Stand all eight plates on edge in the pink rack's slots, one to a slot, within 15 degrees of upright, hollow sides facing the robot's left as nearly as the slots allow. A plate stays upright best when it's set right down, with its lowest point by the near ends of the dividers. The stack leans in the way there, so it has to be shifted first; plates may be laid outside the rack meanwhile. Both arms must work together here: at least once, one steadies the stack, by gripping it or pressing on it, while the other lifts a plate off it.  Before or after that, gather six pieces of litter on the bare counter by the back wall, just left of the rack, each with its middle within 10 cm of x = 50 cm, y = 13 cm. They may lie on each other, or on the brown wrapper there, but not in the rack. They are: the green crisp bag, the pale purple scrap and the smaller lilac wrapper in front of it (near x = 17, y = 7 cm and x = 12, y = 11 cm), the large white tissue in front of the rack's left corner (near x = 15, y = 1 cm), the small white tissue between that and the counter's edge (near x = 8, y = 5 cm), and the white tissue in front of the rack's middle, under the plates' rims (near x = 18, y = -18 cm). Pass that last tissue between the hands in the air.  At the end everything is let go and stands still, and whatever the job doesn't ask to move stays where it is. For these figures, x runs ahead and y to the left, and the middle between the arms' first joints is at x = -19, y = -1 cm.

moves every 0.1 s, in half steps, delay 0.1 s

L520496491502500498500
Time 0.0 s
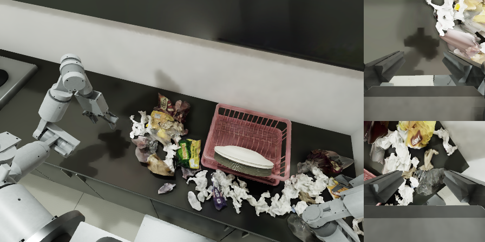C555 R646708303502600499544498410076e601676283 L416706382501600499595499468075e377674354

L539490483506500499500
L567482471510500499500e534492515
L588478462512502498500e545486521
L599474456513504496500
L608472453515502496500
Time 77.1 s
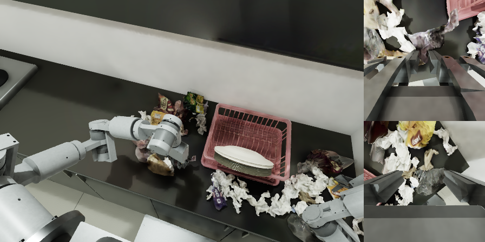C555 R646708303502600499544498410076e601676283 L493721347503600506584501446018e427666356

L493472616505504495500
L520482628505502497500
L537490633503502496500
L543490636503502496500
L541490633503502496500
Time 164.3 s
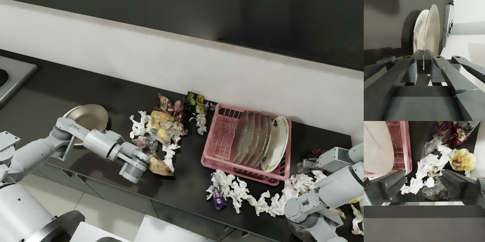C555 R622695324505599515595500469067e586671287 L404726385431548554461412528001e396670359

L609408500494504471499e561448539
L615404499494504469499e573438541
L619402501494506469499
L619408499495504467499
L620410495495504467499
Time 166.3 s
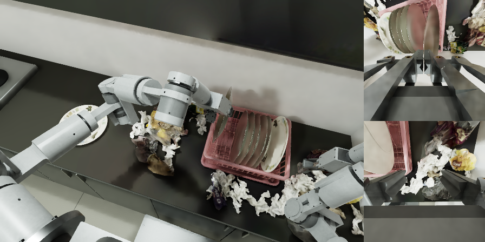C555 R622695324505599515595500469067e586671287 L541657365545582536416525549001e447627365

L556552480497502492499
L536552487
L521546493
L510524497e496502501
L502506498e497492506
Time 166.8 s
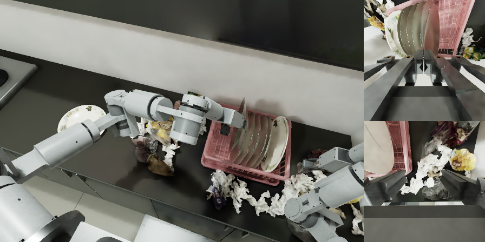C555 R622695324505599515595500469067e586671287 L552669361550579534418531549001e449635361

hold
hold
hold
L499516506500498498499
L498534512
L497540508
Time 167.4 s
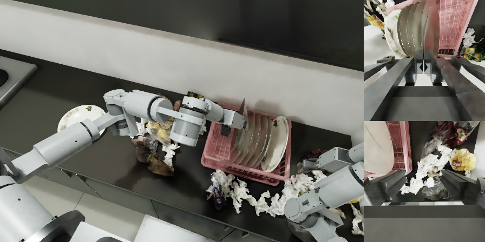C555 R622695324505599515595500469067e586671287 L553671362551579535418532548001e448636361

L497540504
L496540501
L496538501
L496530501
L496522501
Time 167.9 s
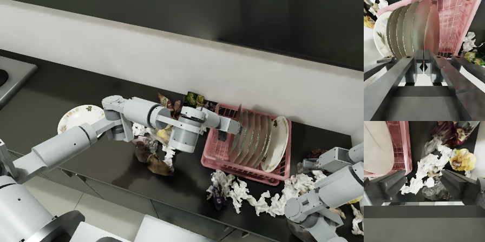C555 R622695324505599515595500469067e586671287 L552681363551579535418532548001e445643361

L498520502
L498520502
L498510500
hold
hold
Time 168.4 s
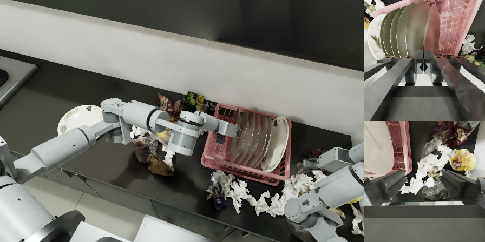C555 R622695324505599515595500469067e586671287 L551686363551579535418532548001e443646360

hold
hold
L500500500500500500514
L500500500500500500513
L500500500500500500512
hold
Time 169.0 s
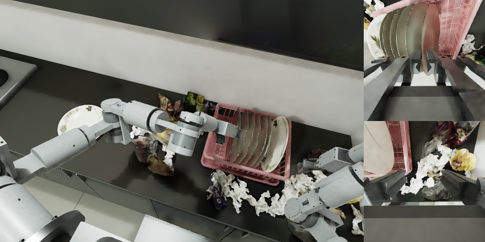C555 R622695324505599515595500469067e586671287 L551686363551579535418531548012e443645360

hold
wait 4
L487482490
L476462482
L458458486501500504500
L443460488503498508500
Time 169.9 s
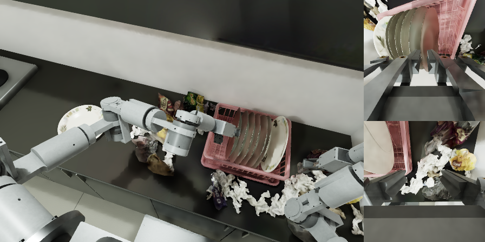C555 R622695324505599515595500469067e586671287 L547681361550579535418531548013e443644361

L412488509505496523500
L383516527507498535500
L370526533506496539500
L368530533506496539500
L368534533508496542500
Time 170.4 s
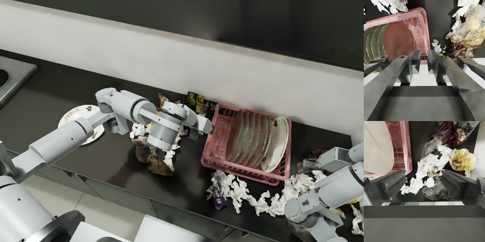C555 R622695324505599515595500469067e586671287 L519681365527588540412506546013e440639366

L366538531508494542500
L367542527506496539500
L369546527506496539500
L369550525506496539500
L370554521506496539500
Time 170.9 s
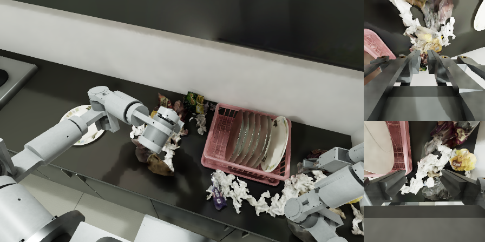C555 R622695324505599515595500469067e586671287 L483692373491588547415469542013e432641369

L372560518507496537500
L372564516507496537500
L373568514507496537500e455526504
L375570512505496537500e455524502
L377572512505496537500
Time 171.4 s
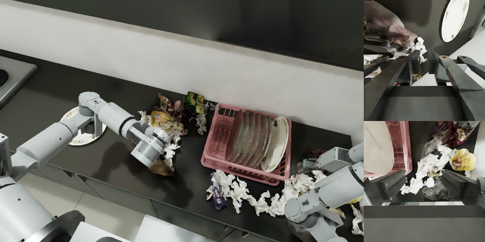C555 R622695324505599515595500469067e586671287 L449709378460576551430438536013e420650369

L377574508507496535500
L382576507507496535500
L382578507505496535500
L394568509504498529500
L404560508504498525500
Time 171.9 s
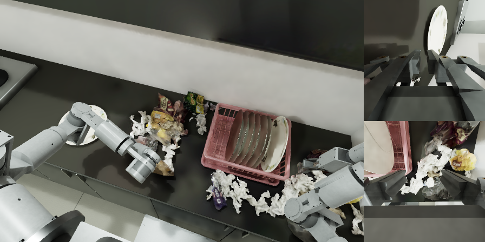C555 R622695324505599515595500469067e586671287 L417729381436556553453417530013e409660366

L425544515504498517500e476510497
L442528522501500510500e475496506
L463514521
L478508515
L484504512
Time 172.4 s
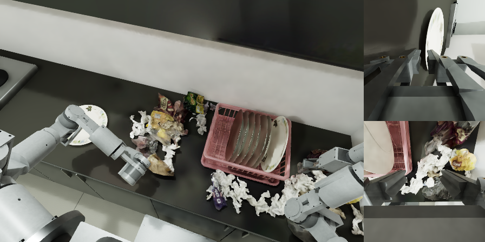C555 R622695324505599515595500469067e586671287 L401738385430547554462412529013e403662365

L486504510
L491502507
hold
hold
hold
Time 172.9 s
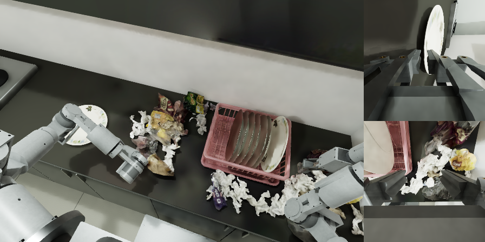C555 R622695324505599515595500469067e586671287 L399738387430547554462412528013e400661366

hold
L491504505
L484506512
L482506514
L480506513
L489502508500500498486
L498500502500500498486
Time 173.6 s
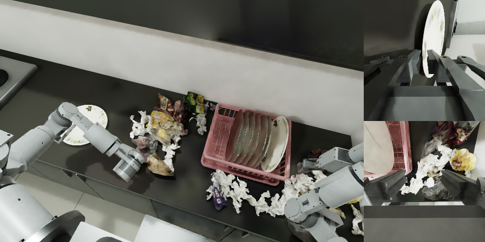C555 R622695324505599515595500469067e586671287 L395740390430548554462412528006e397660366

L500500500500500500494
hold
hold
hold
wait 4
L503478496507498509496
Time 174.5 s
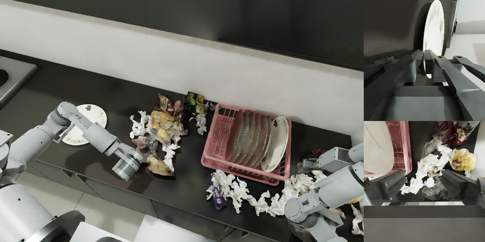C555 R622695324505599515595500469067e586671287 L395740390430547554462412529004e397660367

L507456495514498518496
L533440495509502509496
L555430496505502497500
L581416500500502484500
L597408500496504475500
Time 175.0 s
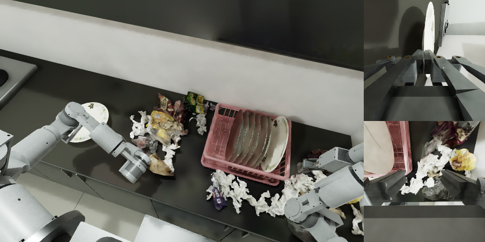C555 R622695324505599515595500469067e586671287 L403726389428541556465409522002e405658367

L603406501496506473498
L603408499496504473498
L606408497496504471498e551424526
L607408498496506469498e553414524
L610410496494506471498
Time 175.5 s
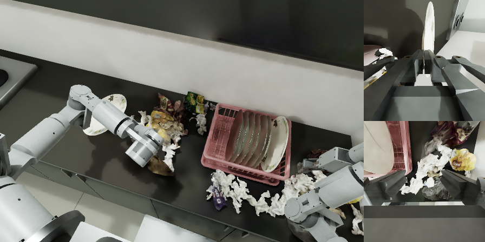C555 R622695324505599515595500469067e586671287 L431702388444561556443423527002e415643373

L612414494494504471498
L614416492494504469498
L615418489495506467498e544418504
L617424485497506467498e542416500
L619426485497506467498
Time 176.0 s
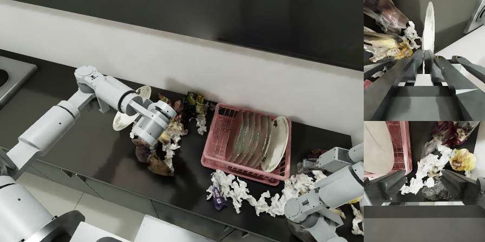C555 R622695324505599515595500469067e586671287 L462680385468577555424445534002e428624375

L622434481495506465498
L625438476495506465498
L627444472495506465498
L630450470493506463498
L628456468493506463498
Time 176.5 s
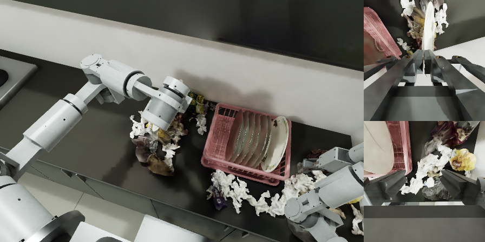C555 R622695324505599515595500469067e586671287 L496663379498586551411475539002e438611372

L629460464495506463498
L631470463496506461498
L631476459496506461498
L610492464494506469498
L593508471495506477498
